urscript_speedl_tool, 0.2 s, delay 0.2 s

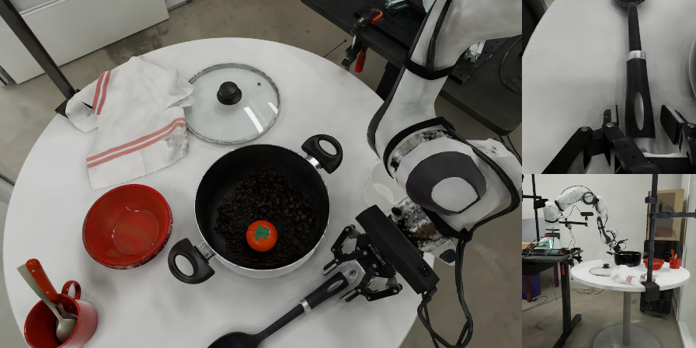R 141 641 103, -60 70 -38, -54 0 84, 49. Camera 663, 0 89 46, 100 0 0

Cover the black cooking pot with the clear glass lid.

speedl(in_tool([0.002, 0.001, -0.070, 0.00, 0.00, 0.00]), a=5)
rq_move(112)
